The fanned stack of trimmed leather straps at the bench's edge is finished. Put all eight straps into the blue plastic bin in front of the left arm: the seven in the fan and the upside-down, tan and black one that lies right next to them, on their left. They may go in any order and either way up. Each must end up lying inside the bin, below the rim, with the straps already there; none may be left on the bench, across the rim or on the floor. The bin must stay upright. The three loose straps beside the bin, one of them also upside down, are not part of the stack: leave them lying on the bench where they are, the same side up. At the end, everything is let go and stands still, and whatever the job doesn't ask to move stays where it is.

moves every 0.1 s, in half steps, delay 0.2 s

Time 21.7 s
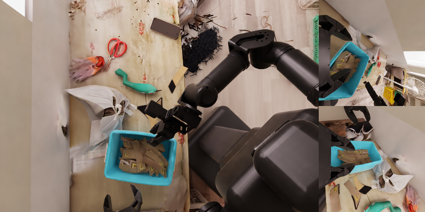C587 R489738226447574460523559578048e587691304 L457727180468559574592500540095e560705125

R523508560515480496500
R529514561515474496500
R519510558512480498500e507474519
R521520556514480498500e504480513
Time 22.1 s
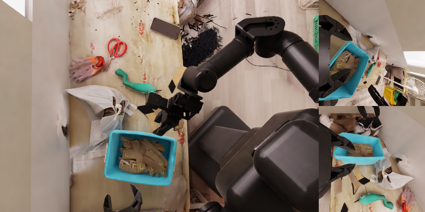C587 R495740237455579459510550586049e589682311 L457727180468559574592500540095e560705125

R524528554515474496500
R516524549513482496500
R517526547512480498500
R525538548515472496500
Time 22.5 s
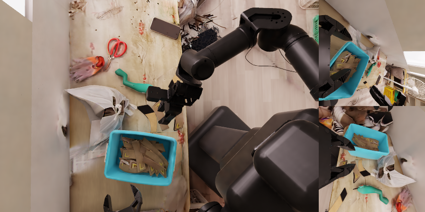C587 R499743248463584460497542591049e589677315 L457727180468559574592500540095e560705125

R517532545513482496500
R518530541512482498500
R525538546517474497500
R520530540513480496500
